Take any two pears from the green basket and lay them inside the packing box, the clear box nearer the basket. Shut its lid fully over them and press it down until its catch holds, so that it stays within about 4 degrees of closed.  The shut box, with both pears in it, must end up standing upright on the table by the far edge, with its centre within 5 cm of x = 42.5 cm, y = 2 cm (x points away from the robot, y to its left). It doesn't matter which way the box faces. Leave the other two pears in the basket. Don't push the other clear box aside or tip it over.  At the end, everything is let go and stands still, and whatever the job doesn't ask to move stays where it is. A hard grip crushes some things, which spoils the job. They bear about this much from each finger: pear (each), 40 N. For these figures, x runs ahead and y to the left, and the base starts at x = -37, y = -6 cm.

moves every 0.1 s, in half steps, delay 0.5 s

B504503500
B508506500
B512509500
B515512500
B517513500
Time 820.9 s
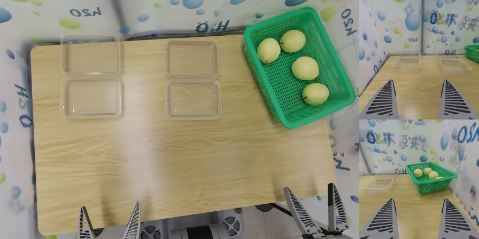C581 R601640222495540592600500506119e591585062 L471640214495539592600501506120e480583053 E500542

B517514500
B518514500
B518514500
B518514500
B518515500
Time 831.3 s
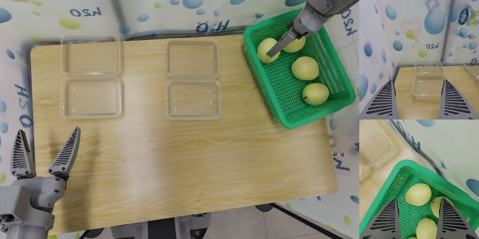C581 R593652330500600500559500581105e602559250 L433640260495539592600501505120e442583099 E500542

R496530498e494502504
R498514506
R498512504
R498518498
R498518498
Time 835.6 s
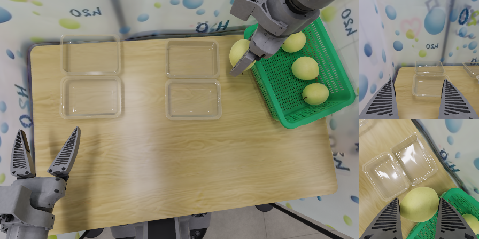C581 R554640306500600499548501588098e600543251 L433640260495539592600501505120e442583099 E500542

R450520469
R452528471e473488512
R450538471500496500500e469484512
R455526485
R459526481
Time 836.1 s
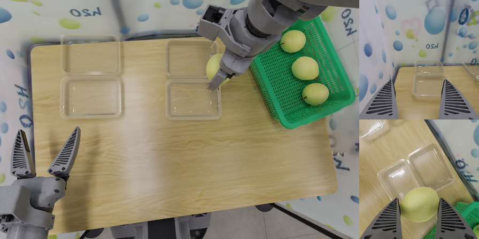C581 R540642299500600499545500589098e594540254 L433640260495539592600501505120e442583099 E500542

R465530480
R469532478e471480508
R477526482e472472504
R476506496502496500500
R482506497
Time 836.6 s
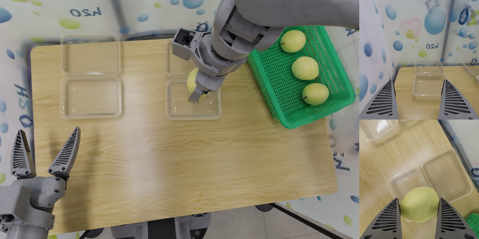C581 R528650292500600500543500590098e588539257 L433640260495539592600501505120e442583099 E500542

R488512493
R489514491e484482501
R491512491e484478501
R486500497
R490504495
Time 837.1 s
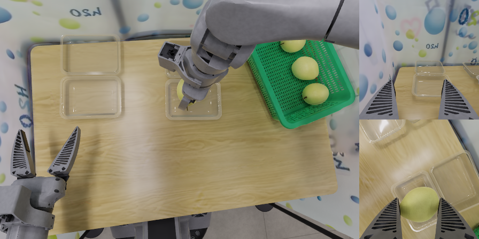C581 R522656288501600499542500591098e583537258 L433640260495539592600501505120e442583099 E500542

R492506495
R492508493
R496506496
R500504498e494488500
Re494488500
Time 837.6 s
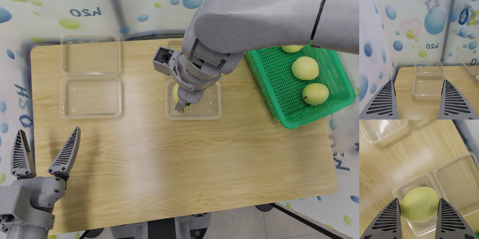C581 R520658287501600500542500591098e580535259 L433640260495539592600501505120e442583099 E500542

R496496500
R496498498
R498500496
R498500498
hold
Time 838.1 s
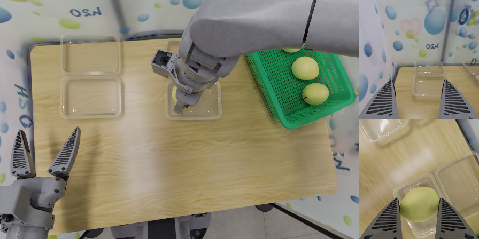C581 R519660286501600500542500591098e578535259 L433640260495539592600501505120e442583099 E500542

hold
hold
hold
R500514498500508502500
R498526496500516506500
R500532498500512504500
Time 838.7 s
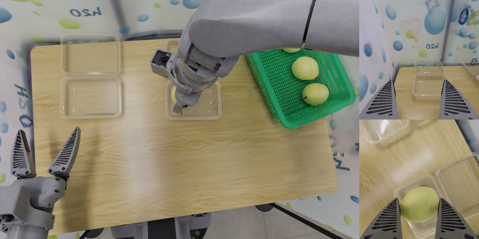C581 R518659286501600499542500591098e578534259 L433640260495539592600501505120e442583099 E500542

R500530496500506502500
R500526496
R502522498
R502518498
R504516502
R504516504
R504514504
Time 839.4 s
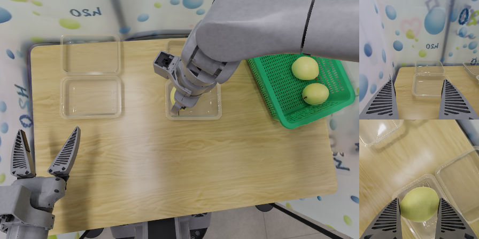C581 R518665286498600500549502587098e580537259 L433640260495539592600501505120e442583099 E500542

R504514504
R504512504
R504508504502500498514
R504504506502500498509
R502504502
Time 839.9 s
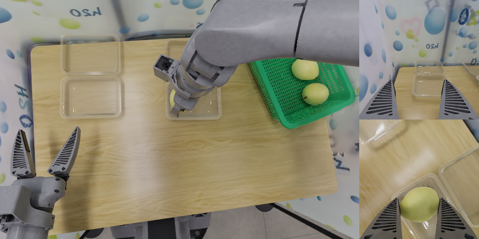C581 R518668285497600499549502587098e580539260 L433640260495539592600501505120e442583099 E500542

R502504500
R504504500
R502502500
hold
hold
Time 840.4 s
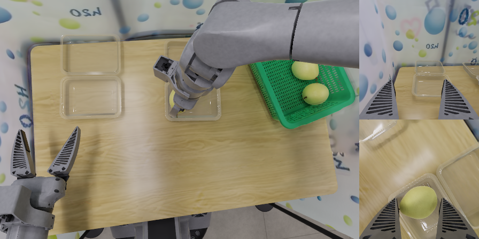C581 R518669285498600500549501587105e580539260 L433640260495539592600501505120e442583099 E500542

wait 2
R502472500
R504444502
R514424507502500500495
R522420507502498500495
R541438511504496498489
R559458518506494496492
R565470514506494496500
R569476513506494494500
R569478513506494494500
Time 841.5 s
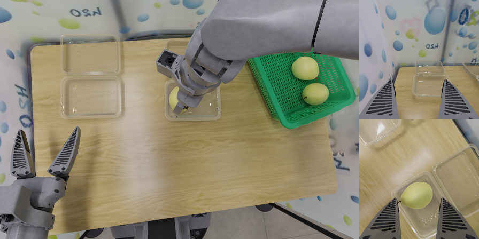C581 R521660286499600500550501587103e582534258 L433640260495539592600501505120e442583099 E500542

R569478515506494496500
R569476515506494496500
R571476513506494496500
R569478513504494496500
R569480513504496496500e537482462
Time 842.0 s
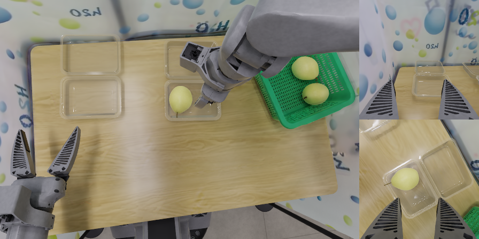C581 R535652289502600505545495589093e592529252 L433640260495539592600501505120e442583099 E500542

R569480515506496494500e535480460
R561476522510492497500
R563482518506494498500
R563486516504496498500
R563486518506496498500
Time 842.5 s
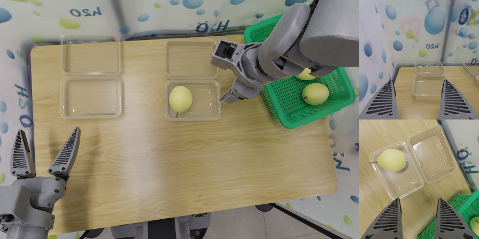C581 R556648292507599509540489591093e605528243 L433640260495539592600501505120e442583099 E500542

R563488516506496498500
R561488518506496500500
R561490520506496500500
R561490522506496498500
R563488524506496498500
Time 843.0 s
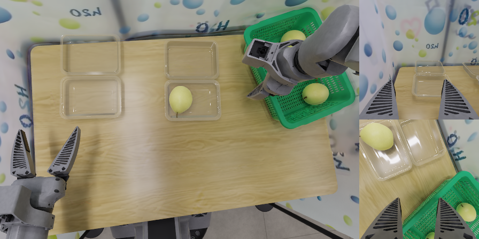C581 R573645296510598514535483592093e613526234 L433640260495539592600501505120e442583099 E500542

R565488522506496498500e531528456
R562488524506494498500e531538454
R565496514504498500500
R563494520506498500500
R559492524506496498500
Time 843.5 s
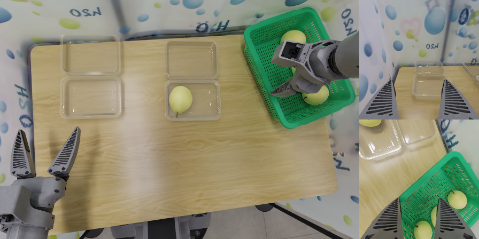C581 R591645299511598518531479593093e620527223 L433640260495539592600501506120e442583099 E500542

R551494521e516536471
R541498517e516552473
R527502512
R517498511
R518498507e505526486
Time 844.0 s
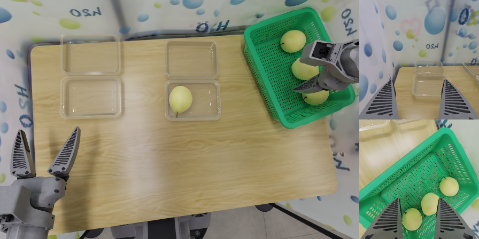C581 R608645302513597522527476593093e626533213 L433640260495539592600501506120e443583099 E500542

R518500507e505530486
R512502507
R512502505
R512502505
R512500505
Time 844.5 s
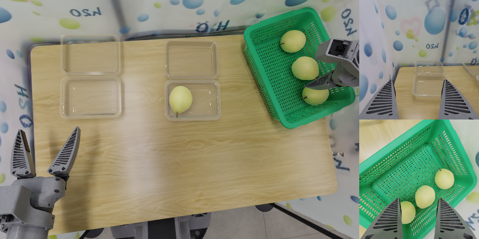C581 R617646305513597523526475593093e628540209 L433640260495539592600501506120e443583099 E500542

R510502503
R510502501e503516492
R508502501e503516492
hold
R500496504
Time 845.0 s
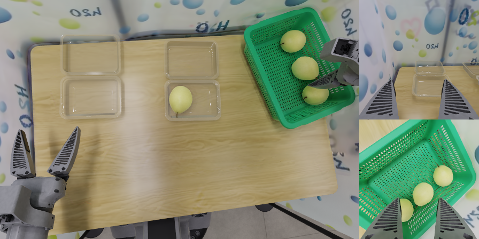C581 R621647306513596523527474593093e629544208 L433640260495539592600501506120e443583099 E500542

R500494504
R500494504
R500496504
R500496504
hold
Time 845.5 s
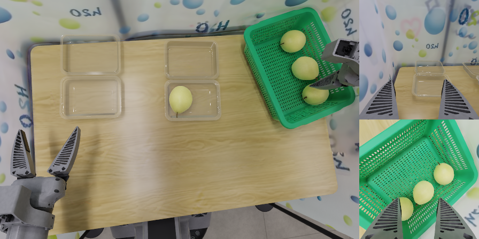C581 R622648306513597523527475593093e629546207 L433640260495539592600501506120e443583099 E500542

hold
R505524512502496500500
R511548521502490498500
R513564513500492498500
R511562509498494500500
R506544500
R504538496e497520508
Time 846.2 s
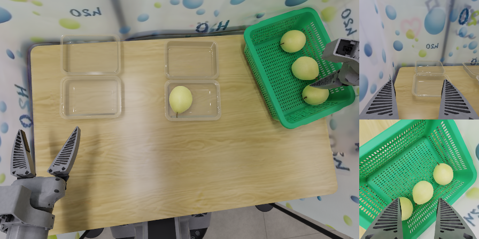C581 R622648307513596524526474593093e629546207 L433640260495539592600501506120e443583099 E500542

R502534502e497520508
R505542492
R502530494
R500522498
R500518500
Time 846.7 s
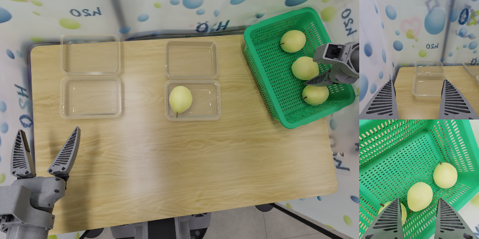C581 R625658312512596526521472594093e628549211 L433640260495539592600501506120e443583099 E500542

R500518500
R500516500
R500516500
R498516500
R498516500
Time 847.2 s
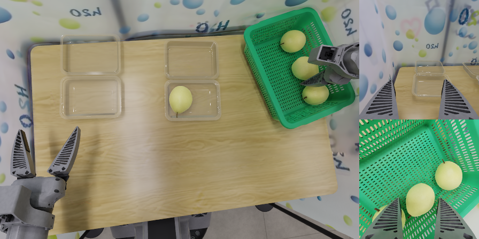C581 R625663313512596525521473594093e628551213 L433640260495539592600501506120e443583099 E500542

R498510500500500500495
R498506498500500500495
R498504498500500500489
R498504498500500500489
R500504498500500500489
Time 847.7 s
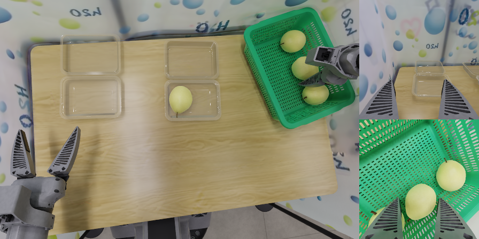C581 R626667313512596525521473594093e627551214 L433640260495539592600501506120e443583099 E500542

R498504494498500500489
R498504494498500500489
R498504494498500500495
R498504494498500500495
R498504496498500500495
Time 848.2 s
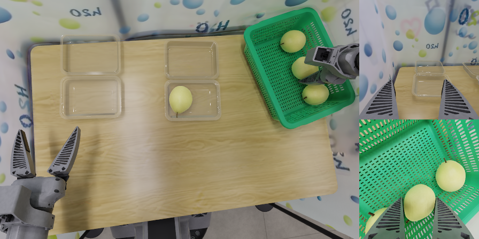C581 R626667314512596526520472594077e627552214 L433640260495539592600501506120e443583099 E500542

R500504496498502502505
R500504496
R500504496
R500504496
R500504496
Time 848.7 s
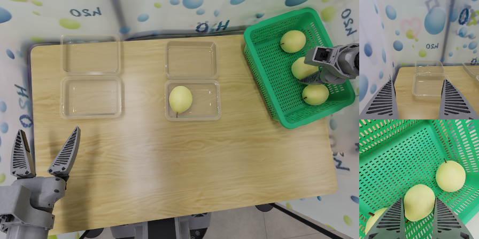C581 R626667314512596526520472594077e627551215 L433640260495539592600501506120e443583099 E500542

R500504496
R498504496
R500504496
R500504496
R500504496
R500504496
R500504496
R492474493
R485444491
R480404507502502500500
R477382512
R461384509502504500500
R446392504502506502500
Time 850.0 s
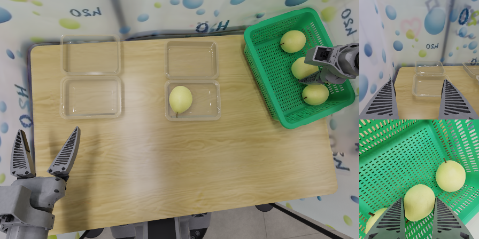C581 R625667312512596524521474594077e627551215 L433640260495539592600501506120e443583099 E500542

R436430498500506502500e495482514
R434460494498506504500e492488524
R435490480494508504500
R463494489
R464498494498502500500
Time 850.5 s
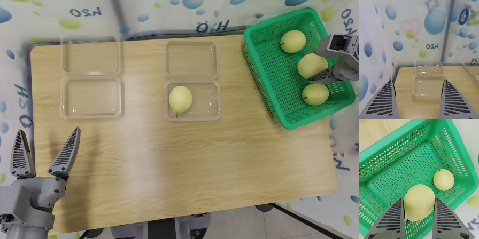C581 R617646308511597520524478595077e628546212 L433640260495539592600501505120e442583099 E500542

R447498490498506502500
R435498486496506502500
R464502492
R464502494498504500500
R445498490498506502500
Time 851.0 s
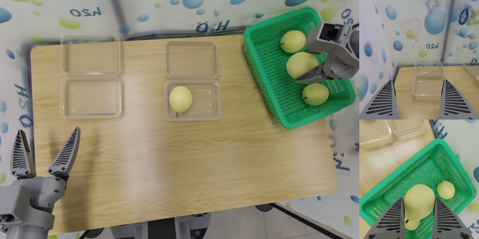C581 R602639305508598516530482594077e626542217 L433640260495539592600501506120e443583099 E500542

R435502482496506502500e475484540
R465504490e482482527
R464498498498502500500
R446496492496506502500
R437500488496506502500
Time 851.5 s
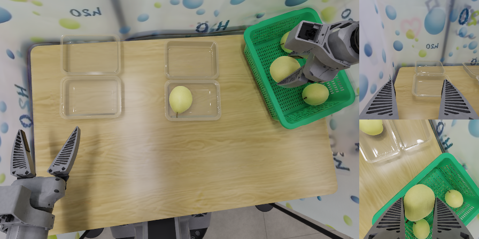C581 R588639301506599512535487593077e622540224 L433640260495539592600501506120e442583099 E500542

R466504494
R464508492498504500500
R445504490496508502500e467484536
R439510484494508502500e461480539
R438506498
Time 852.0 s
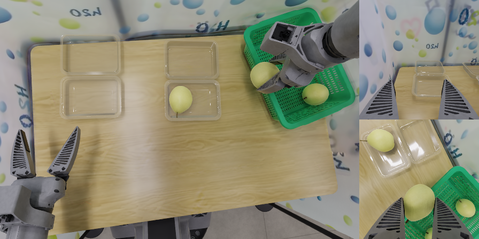C581 R573639296503600507539492592077e617537232 L433640260495539592600501506120e442583099 E500542

R434510496500502502500
R451514491
R454514495e466478522
R454514495500502500500e465470520
R455506507
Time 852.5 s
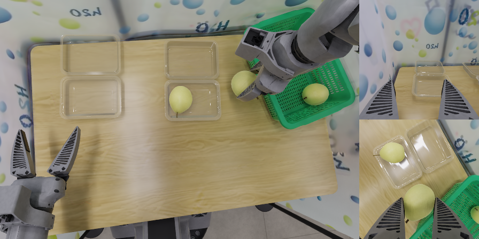C581 R559641291502600502544498590077e610536240 L433640260495539592600501505120e442583099 E500542

R465504510
R480504507
R483506507502502500500e480468505
R482506505e478462503
R477494514
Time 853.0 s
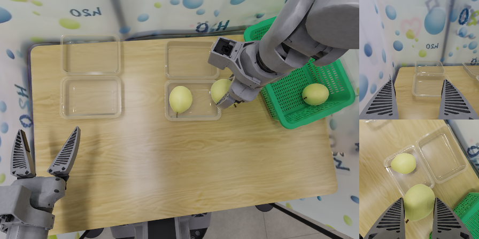C581 R546645286500600499546501589077e603533246 L433640260495539592600501505120e442583099 E500542

R483496515
R489500511502502502500
R489500509e486478501
R488502505e482474501
R483494513
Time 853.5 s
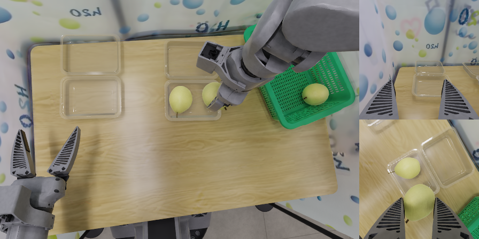C581 R541648284500600498547501588077e598529249 L433640260495539592600501505120e442583099 E500542

R487496509
R495496510
R497496512
R499496512
R499496512
